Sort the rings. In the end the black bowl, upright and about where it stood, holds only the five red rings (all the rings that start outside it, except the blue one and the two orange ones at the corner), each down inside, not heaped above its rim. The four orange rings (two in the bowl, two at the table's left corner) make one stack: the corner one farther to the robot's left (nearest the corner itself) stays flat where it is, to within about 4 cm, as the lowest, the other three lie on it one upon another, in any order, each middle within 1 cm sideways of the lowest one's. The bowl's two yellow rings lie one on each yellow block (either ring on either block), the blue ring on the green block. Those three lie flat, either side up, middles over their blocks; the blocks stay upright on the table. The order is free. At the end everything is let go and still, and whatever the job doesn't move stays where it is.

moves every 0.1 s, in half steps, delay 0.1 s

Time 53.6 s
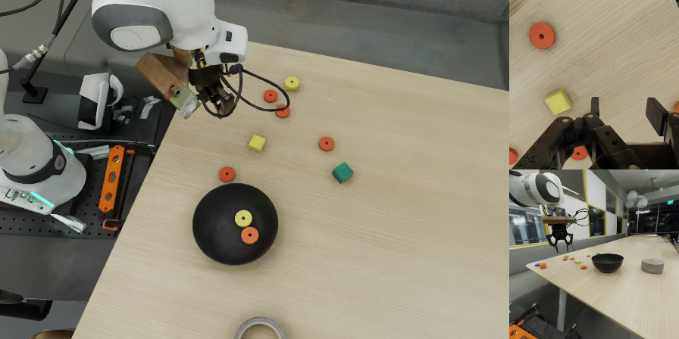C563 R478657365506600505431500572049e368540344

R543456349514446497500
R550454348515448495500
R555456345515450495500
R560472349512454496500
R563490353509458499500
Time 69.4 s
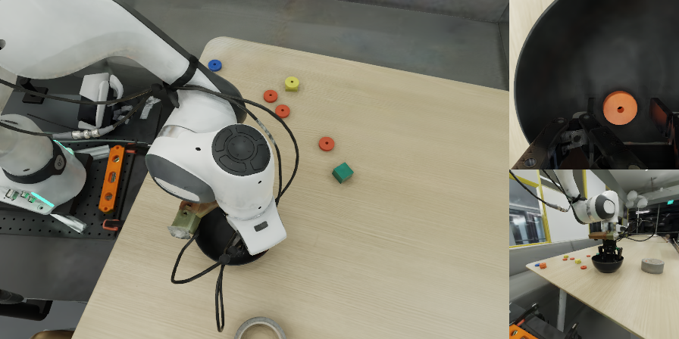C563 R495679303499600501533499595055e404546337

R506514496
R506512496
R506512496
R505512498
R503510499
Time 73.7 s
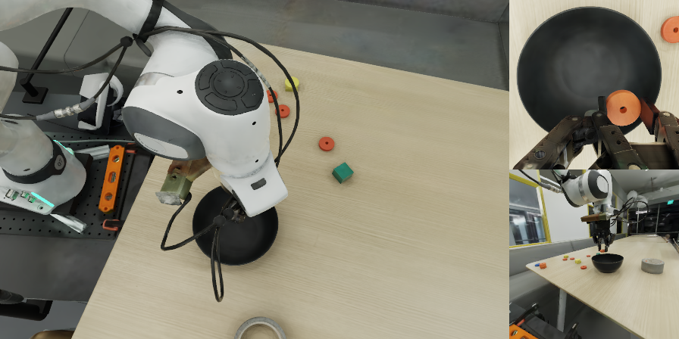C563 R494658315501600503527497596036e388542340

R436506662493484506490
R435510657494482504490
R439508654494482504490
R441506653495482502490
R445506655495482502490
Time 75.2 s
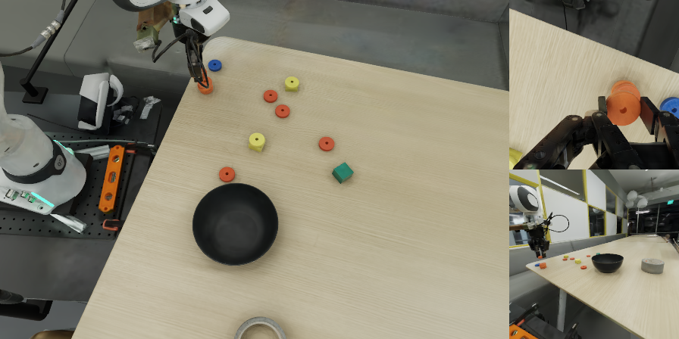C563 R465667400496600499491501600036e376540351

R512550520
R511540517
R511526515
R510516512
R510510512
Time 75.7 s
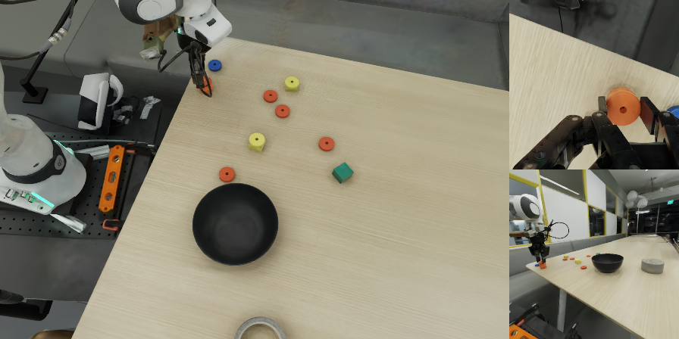C563 R465673401495600500491500600036e382541352

R510508512
R510506512
R510508512
R508506512
R507506509
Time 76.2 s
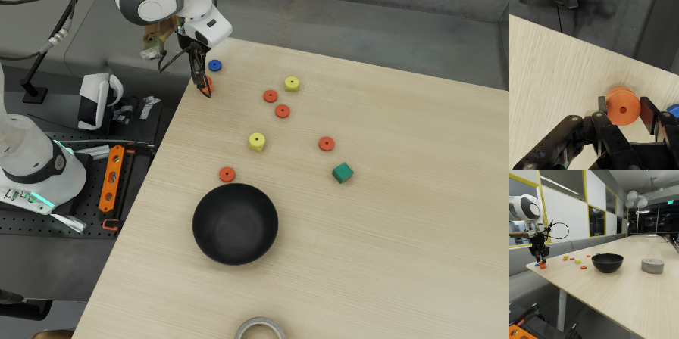C563 R465673402495600500493500600036e382541353

R508502507
R507500503
R506498500
R503498497
R502498494
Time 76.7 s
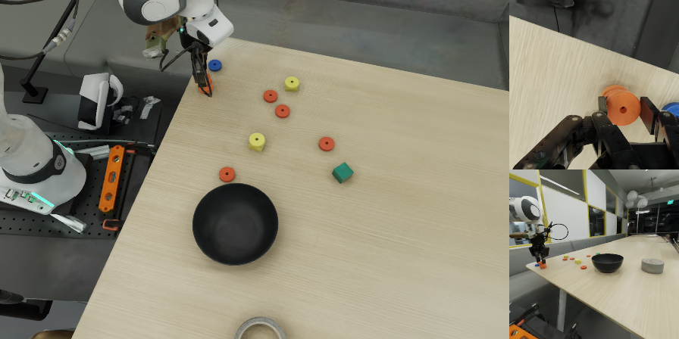C563 R466674403495600500494499600036e384541353

R500498494
R500498496
R497498497
hold
hold
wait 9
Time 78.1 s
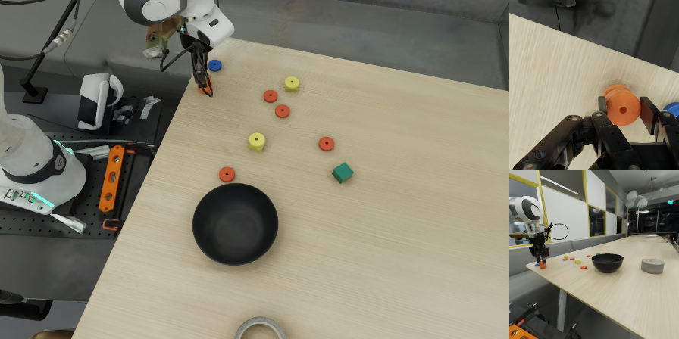C563 R466674403495600500493500600036e384541353

R500498500500498500530
R500498500500498500530
R500498500500500500530
R500498500500500500523
R502482505501496498514
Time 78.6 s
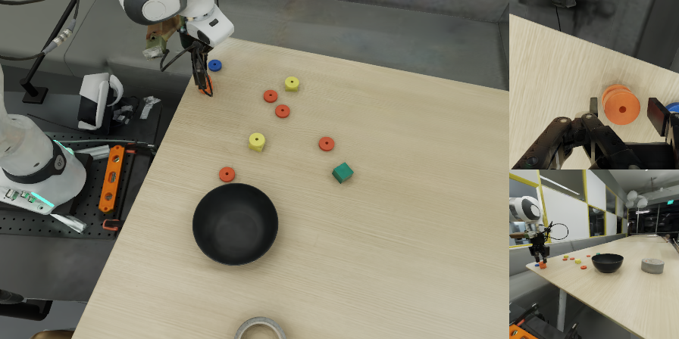C563 R466674403495600500493500600056e384541353

R503466510501494498505
R512464541501472498517
R520466570501452496518
R528478594502434494515
R531492608501424496507
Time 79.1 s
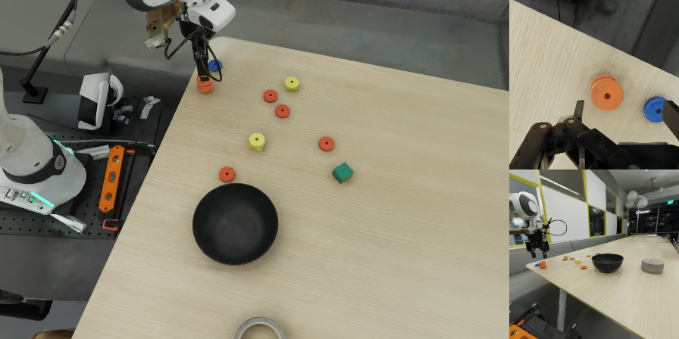C563 R467668408498600499480500598080e383541353

R530526595501434498500
R526554576502446501500
R524578550501466503500
R522590532503480503500
R519584524504488501500
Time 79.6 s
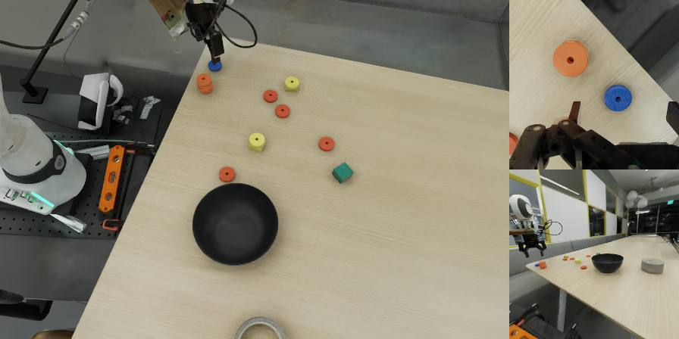C563 R470672420500600498449502586083e390543358

R517572522504492501500
R517554517504494500500
R516542515
R516528515
R515520512
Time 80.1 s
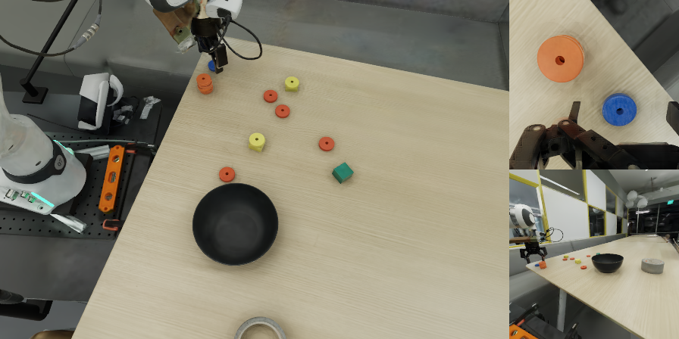C563 R470680421499600498446501584083e397545360

R515516512
R515514512
R515516512
R515516510
R512516509
R509512505
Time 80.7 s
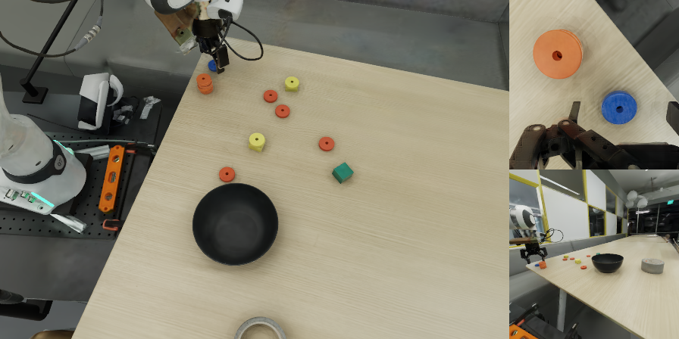C563 R471681422500600499446501584083e398545361

R505506504
hold
hold
R497496501
R496496500
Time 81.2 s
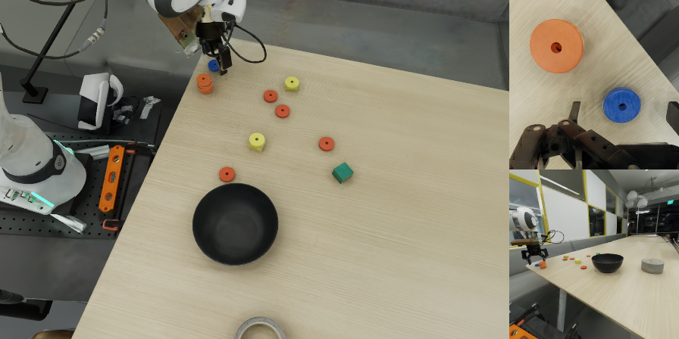C563 R472682423500600500446500584083e400546361

R496498499
R497498497
R497498497
R497498497
R497498497
R497498497
R497498497
R497498497
R497498497
R497498497
R497498497
R497498497
R497498497500500500460
R497498497500500500460
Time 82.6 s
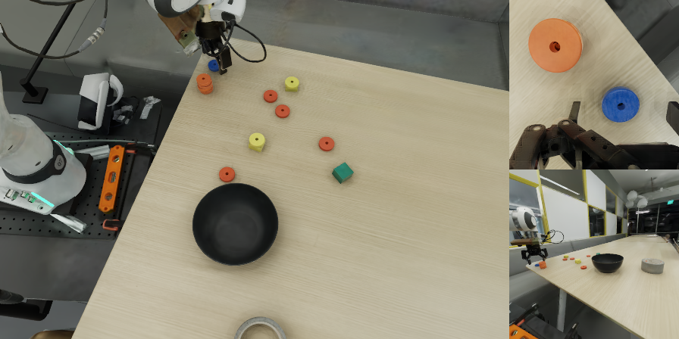C563 R472682423500600500446500584080e400546361

R498500499500500500460
R498500499500500500460
R500500500500500500460
R499500502500500500460
R499500502500500500460
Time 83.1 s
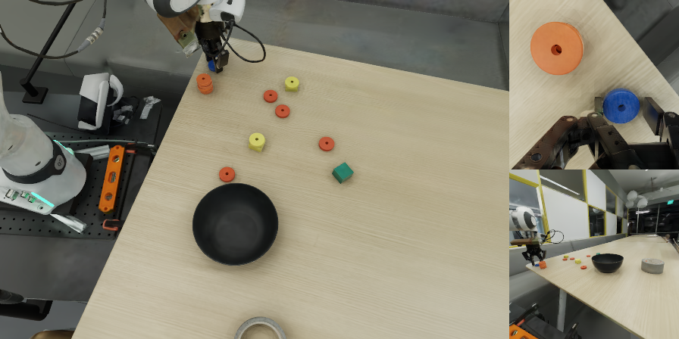C563 R472682423500600500446500584040e400546361

R499500502500500500463
R499500502500500500463
R503476499500502500463
R506452496
R529436475
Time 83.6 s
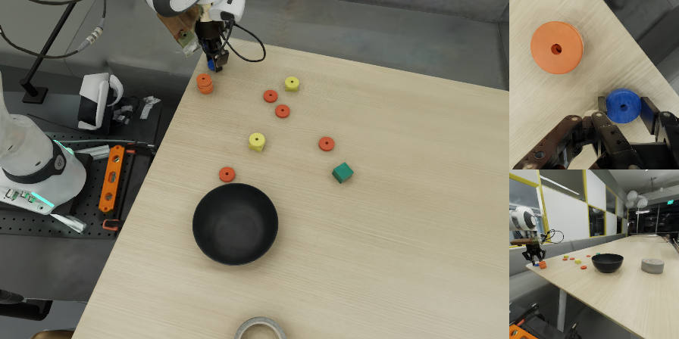C563 R472681423501600500446500584036e399545360

R550428453499506502490
R584438425501510503490
R610452403502514505490
R625468392502516505490
R630478389502518505490
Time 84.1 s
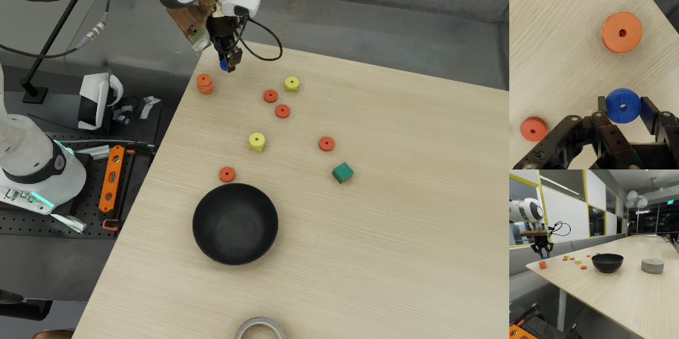C563 R484670410502600499449502586036e396544357

R633484394504520506490
R636490402503520508490
R640494404503520508490
R643496405503522508490
R646498404504522506490
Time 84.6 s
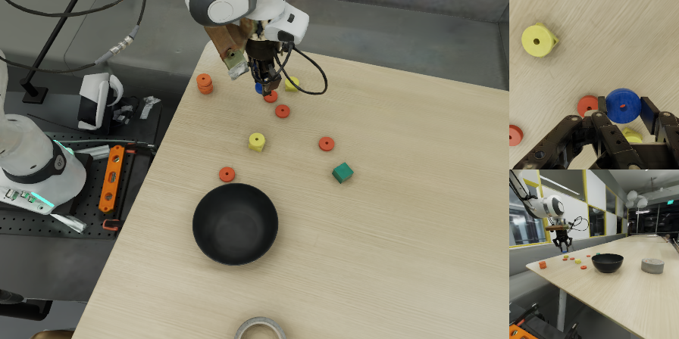C563 R507664386503600498461503592036e403546353

R647500402504522506490
R649500401504520506490
R650500399504520506490
R652500400504518506490
R654502399504518506490
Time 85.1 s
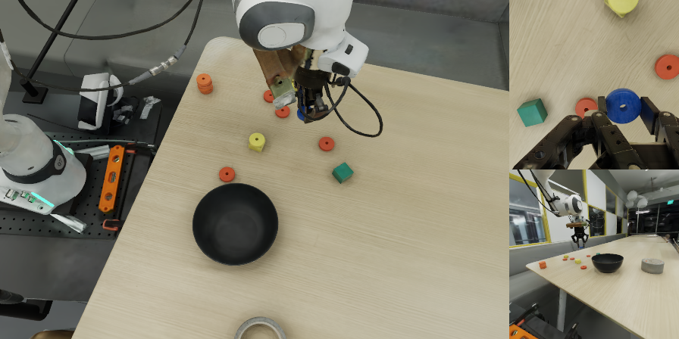C563 R530660364502600498473503596036e417553349

R647504406504516506490
R642506413504512506490
R619510434505508504490
R600514452505506504490
R571518478503504503490
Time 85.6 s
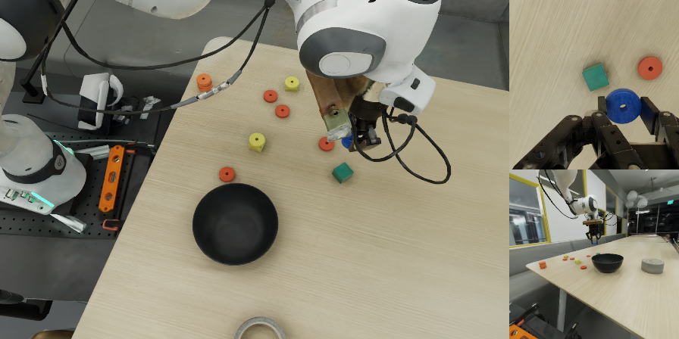C563 R552657343501600498482502598036e432565345

R546518496
R531516508
R520514510
R515514510
R514514509
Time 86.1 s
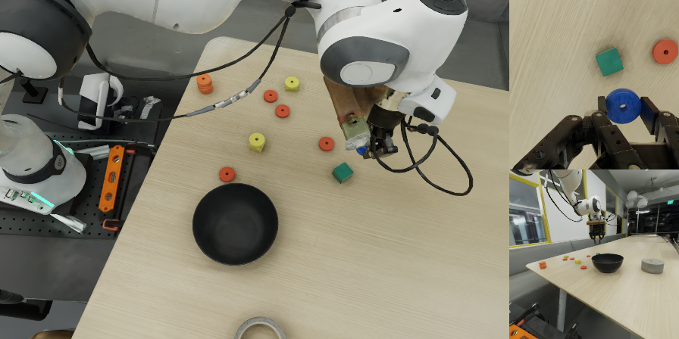C563 R556657342501600499483502599036e437570344

R514514508
R514510503
R509504499
R505498498
R499494497
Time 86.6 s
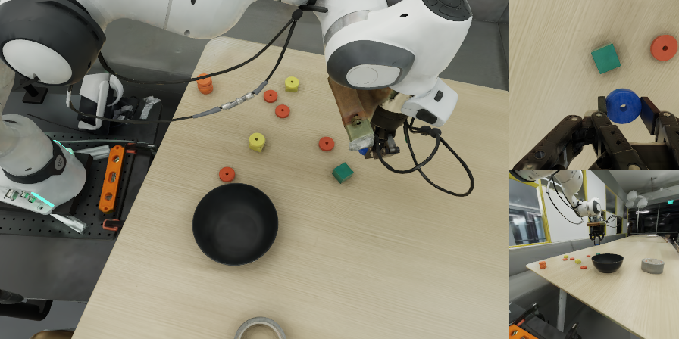C563 R558660343500600499483501599036e439573344

R496494499
R496496499
R494498500
R494498500
R494498500
R494498500
R494498500
R494498500
R494498500
R494498500
R494500500
R496500500
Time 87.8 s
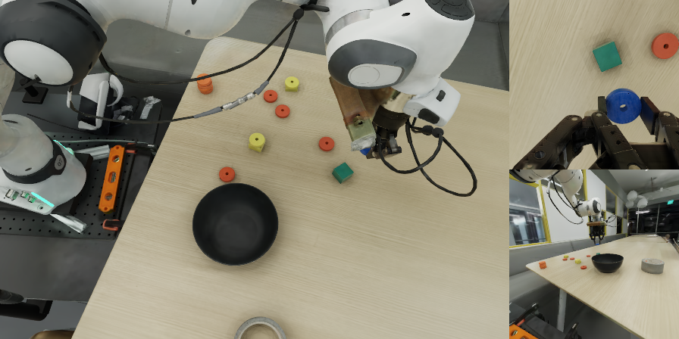C563 R559659343500600499483501599036e439573344

R496500500
hold
hold
hold
hold
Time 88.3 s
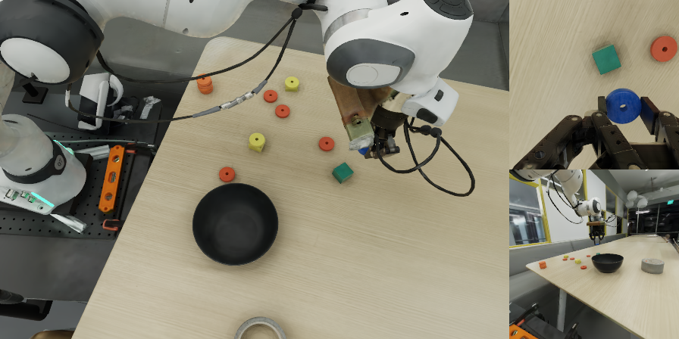C563 R558659343499600499483500599036e439573344

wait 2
R483518489
R463536479
R456560475
R454574474
R466570483
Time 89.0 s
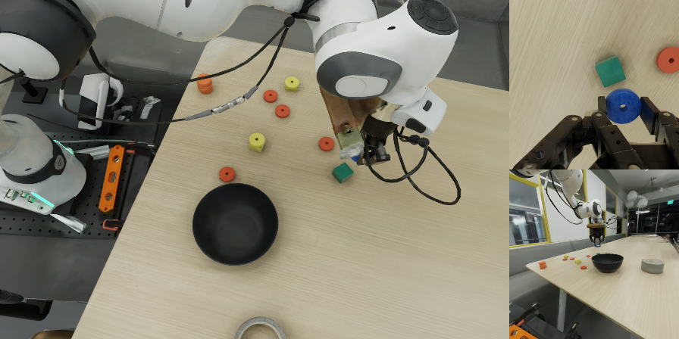C563 R553666340499600499483501599036e437571344

R478560490
R491542496
R498528499
R504512500
R506504500
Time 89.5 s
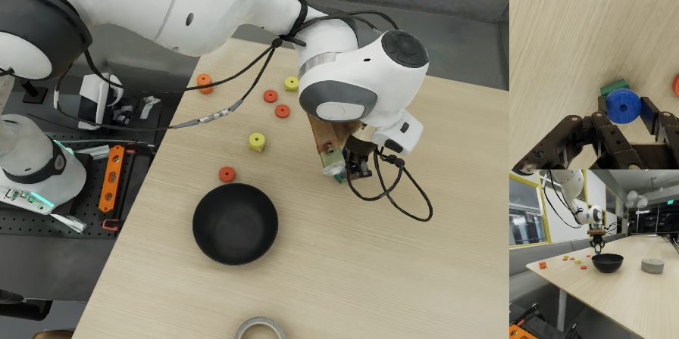C563 R549675339498600499484500599036e436570343

R508500501
R509500499
R509500499
R508500501
R506500500
R504500500
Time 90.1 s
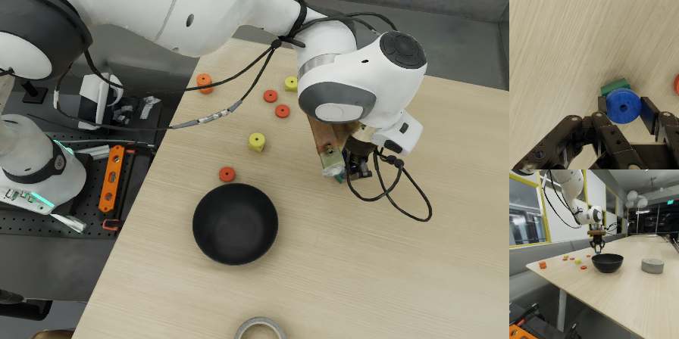C563 R550675339499600499483501599036e436570343

hold
hold
hold
hold
R502502501502500501529
R501502503502500501529
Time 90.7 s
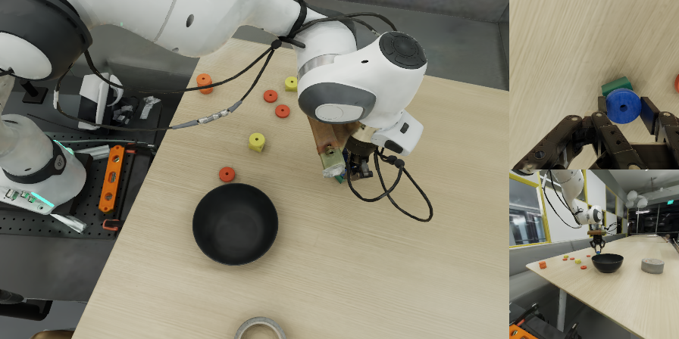C563 R550675339500600499483501599036e436570343

R501502503502500501529
R501502503500500500522
R500486506500502500513
R498468512500506500505
R484460543500528500518
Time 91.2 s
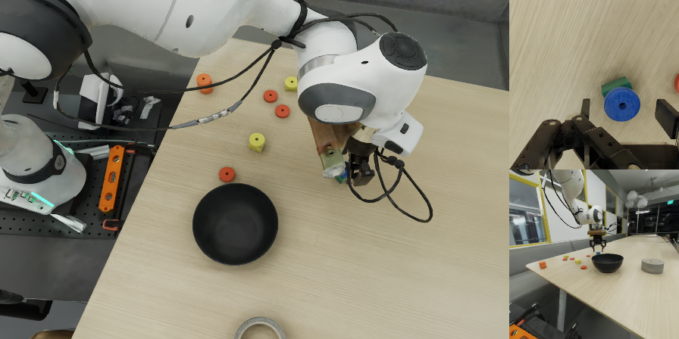C563 R550675339500600500483500599065e435569344

R472456573500550500518
R456462599499566502515
R445470610499576504506
R449498588499566504500
R458524559497554503500
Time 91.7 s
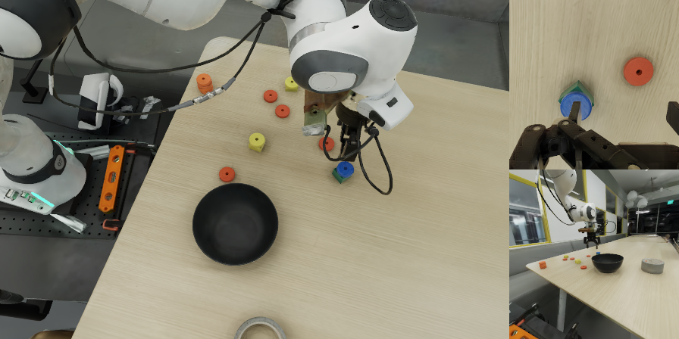C563 R546669356500600501517499598083e432565348

R471550525497536501500
R481566504497522501500
R491562495497514501500
R498554493498510499500
R505542498498508499500
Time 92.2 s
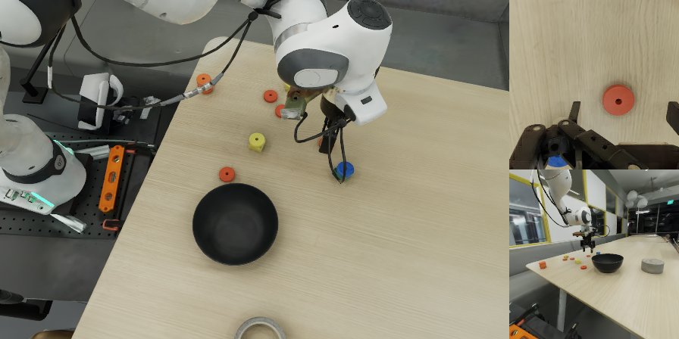C563 R542678359499600501530499596083e431564351

R506532500498506499500
R506520500498506499500
R506512500498506499500
R506508500498506499500
R506506500498506499500
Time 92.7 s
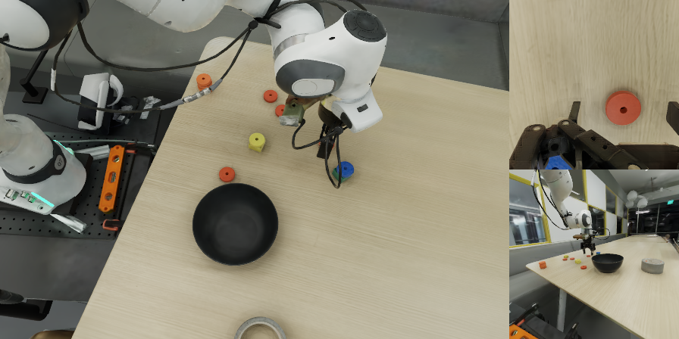C563 R542681359499600501530499595083e433566351

R506506500496506499500
R506506500
R504506500
R504504500
R503502499
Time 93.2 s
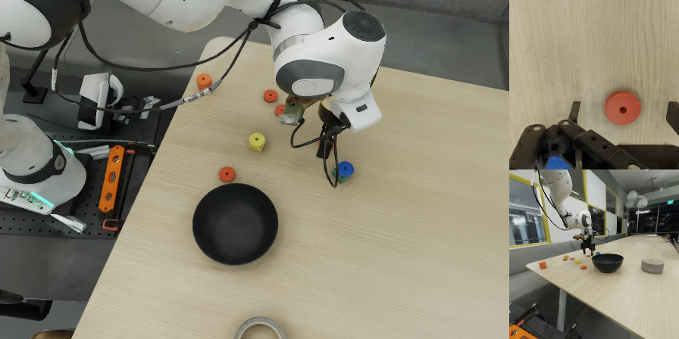C563 R542682359500600501532499595083e433566352

R503500497
R503498497
R503498497
R503498499
hold
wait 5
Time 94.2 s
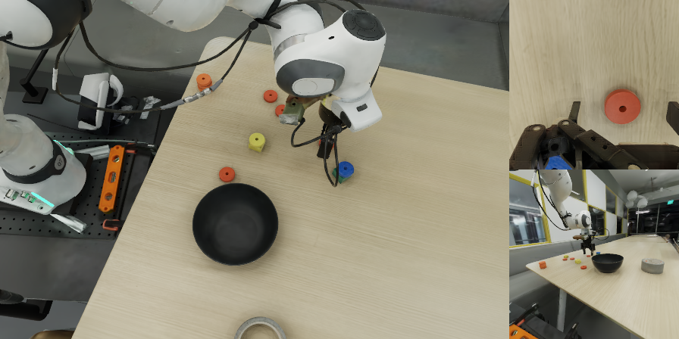C563 R542682359500600500532500595083e433566352

R500502500499500502460
R500502500501500503460
R500502500501500503460
R498500499501500503460
R496498500501500503460
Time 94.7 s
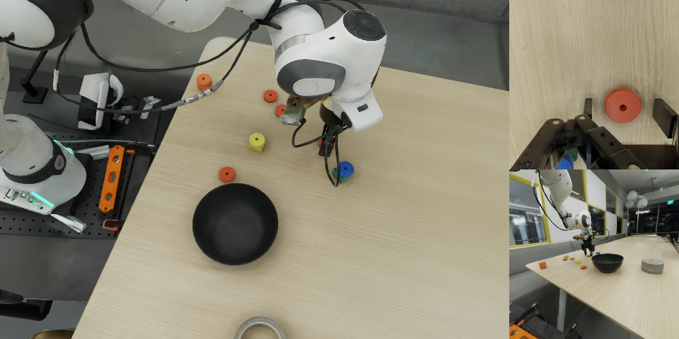C563 R543682359500600500532500595052e433567352

R496498500501500503460
R496498500502500501460
R498498499502500501463
R498498499500500500463
R497498501500500500463
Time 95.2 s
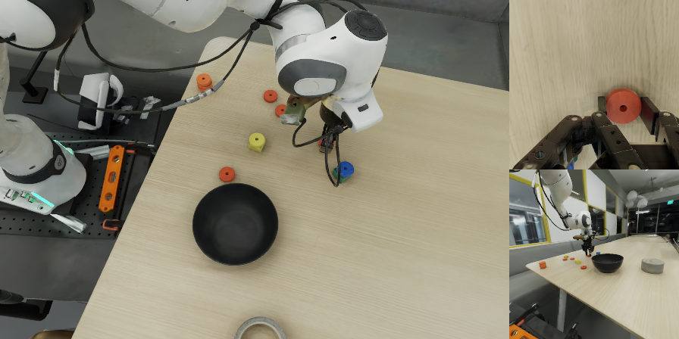C563 R543682359500600500532501595036e433567352

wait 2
R496474499
R494450498
R473426475500498500490
R453408450500494500490
R421406416500490500490
R390412389500484500490
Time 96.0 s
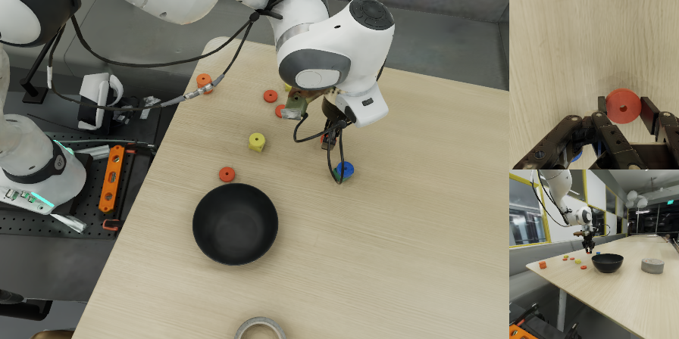C563 R541672355500600500532500595036e428562350

R368422375500480500490
R356430372500478500490
R352434377501476498490
R353436381501476498490
R354438384501476498490
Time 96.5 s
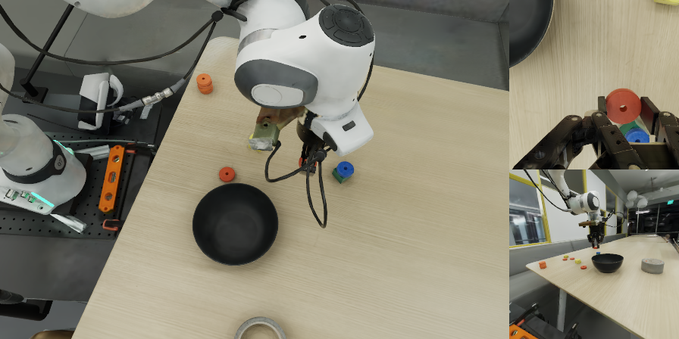C563 R522659330499600500522500598036e411550343

R356440385499476497490
R367460395499478497490
R377478408499480497490
R399526434501484498490
R422564453501486498490
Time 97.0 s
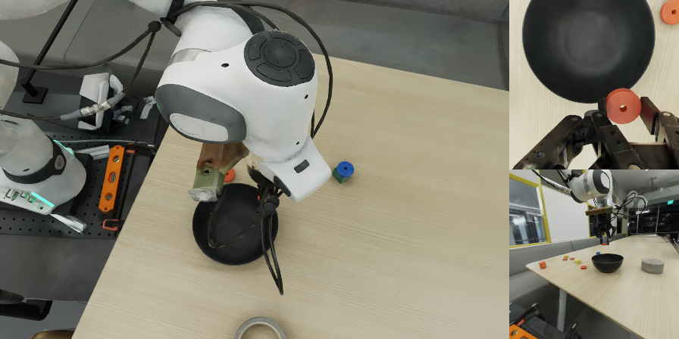C563 R501651309499600500513500599036e396543339

R450604474500490496490
R471630487500492496490
R485624494500494496490
R495612496500494496490
R503584497500496494490
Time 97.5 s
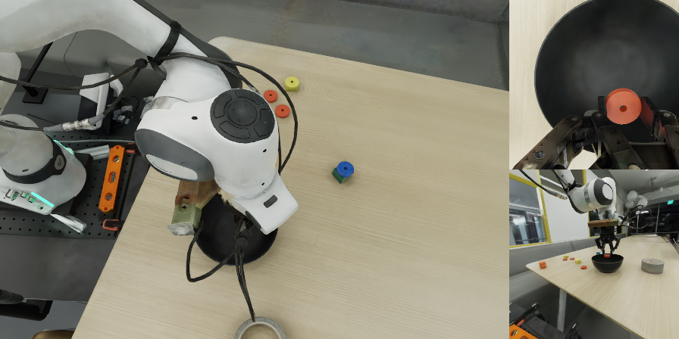C563 R494670305497600499509501600036e397544338

R505564498502498494490
R504544500503498493490
R504532501503498493490
R504520501503498493490
R502512501503498493490
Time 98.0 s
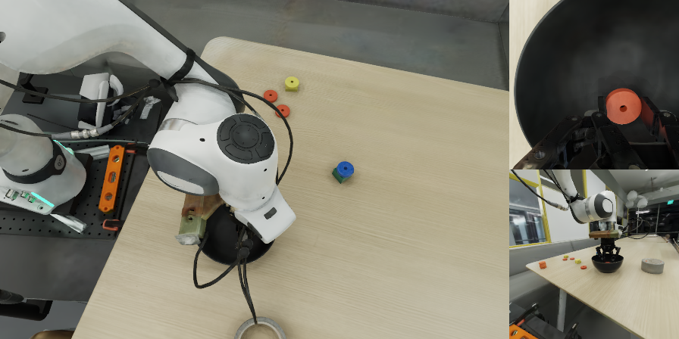C563 R495678305497600499509501600036e403546337

R501508503503498493490
R501508503503498493490
R501508503503498493490
R501508503502498494490
R497506501
R498504499
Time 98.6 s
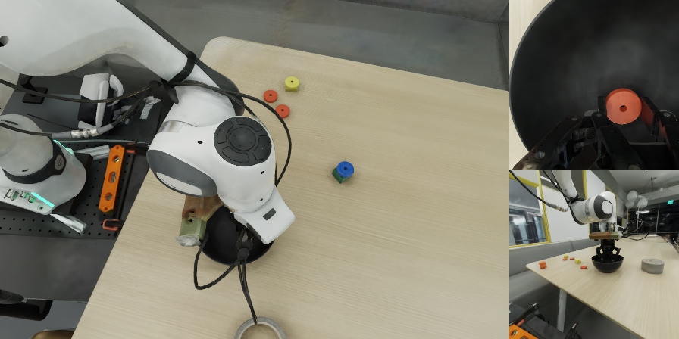C563 R495679305499600500508500600036e403546337

hold
hold
hold
hold
hold
R499498502500500500515
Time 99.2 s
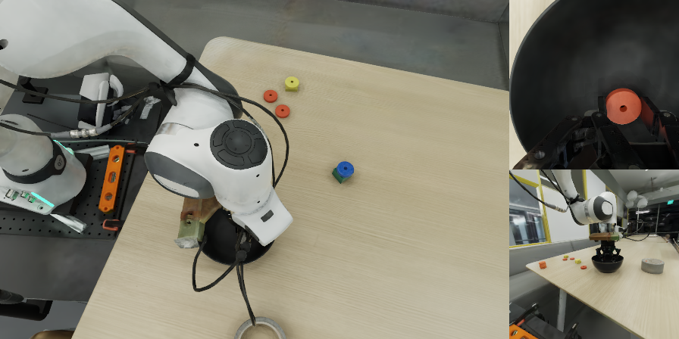C563 R495680305500600500508500600036e403546337

R499498502500500500515
R499498502500500500515
R499498502500500500510
R499470502
R499444502
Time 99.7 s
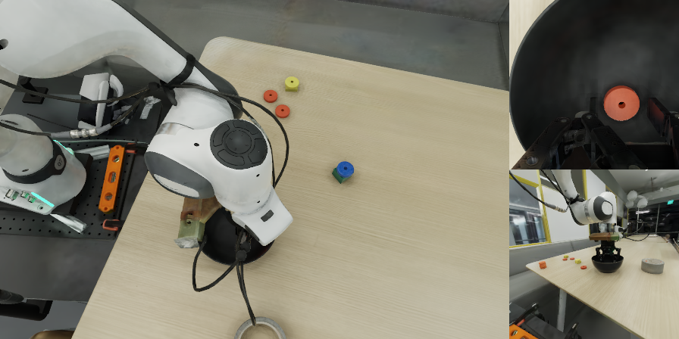C563 R495680305500600500508500600051e402546337

R501400509
R498366516
R502372546
R503392570
R507440610496504505532
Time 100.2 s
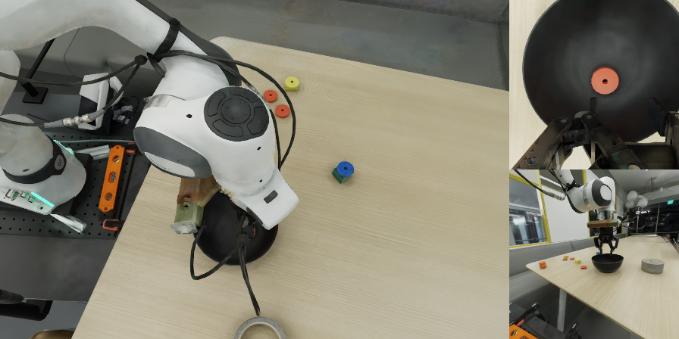C563 R497664309502600502507498600051e395543339

R513478640493506506532
R515510658493506508529
R514526664493506508520
R516534660493508506511
R522538654492508503500
